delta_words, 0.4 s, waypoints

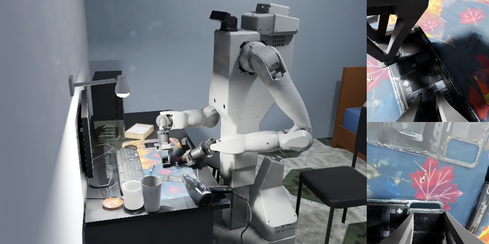R -93 830 1688, 7 97 -23, -99 3 -17, 35. L -17 858 1722, -80 56 21, 29 6 95, 16. Camera 879, 0 34 94, 100 0 0

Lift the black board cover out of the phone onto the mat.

R right 1 up 4 away 40 tipright 1 close 5 L left 4 up 16 near 2 tipright 1 open 1
